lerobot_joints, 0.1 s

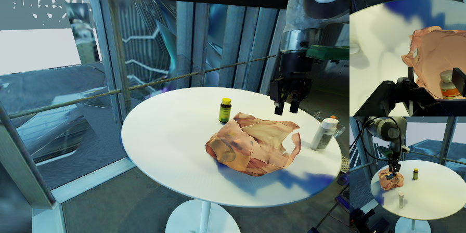R joints -12 3 14 -126 7 117 12, 489 48 167, -16 12 -98, 22 97 9, 57. Camera 281 567 404, 75 -45 -48, -53 -85 -2
{"j1.pos": -11.7, "j2.pos": 3.0, "j3.pos": 14.1, "j4.pos": -125.6, "j5.pos": 6.5, "j6.pos": 117.2, "j7.pos": 11.9, "grip.pos": 66}

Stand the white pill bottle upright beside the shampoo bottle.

{"j1.pos": -8.6, "j2.pos": -7.8, "j3.pos": 17.3, "j4.pos": -139.4, "j5.pos": 5.8, "j6.pos": 133.0, "j7.pos": 14.1, "grip.pos": 66}
